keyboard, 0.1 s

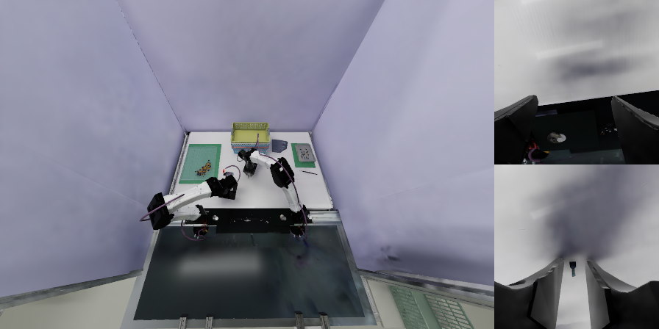R 22 939 486, 7 99 14, 94 -2 -33, 28. L -132 867 297, 5 93 36, 99 1 -17, 85. Camera 954, 1 85 52, 100 -1 0

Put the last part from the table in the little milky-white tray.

R> x2
